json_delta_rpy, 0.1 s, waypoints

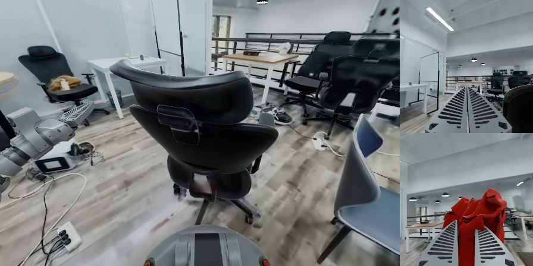R 248 -738 1131, 80 -57 21, -56 -82 -9, 36. L 451 428 946, 88 -41 22, -42 -91 -1, 0. Base. Head 0 33. Camera -120 23 1179, 84 0 -54, -1 -100 -1

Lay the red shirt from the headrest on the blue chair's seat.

{"right": {"position": {"x": 0.0, "y": 0.1, "z": 0.0}, "rotation": {"roll": 0.1, "pitch": -0.1, "yaw": 0.9}, "grip": 0.00}, "left": {"position": {"x": 0.0, "y": 0.2, "z": 0.5}, "rotation": {"roll": -0.4, "pitch": -0.1, "yaw": -0.6}}, "base": {"forward": 13.5, "left": -7.1, "turn_left": 0.7}}
